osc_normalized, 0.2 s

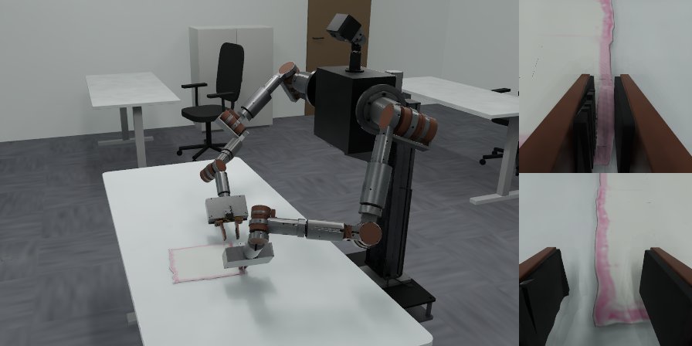R 493 136 41, 8 74 -67, 100 -10 1, 40. L 508 311 24, -6 -72 -69, -100 9 -1, 10. Camera 946 1677 863, -32 -88 -34, -94 34 0

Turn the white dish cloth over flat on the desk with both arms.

[0.000, 0.005, -0.005, 0.000, -0.002, 0.012, -0.01, 0.000, 0.000, 0.000, 0.000, 0.000, 0.000, 1.00]
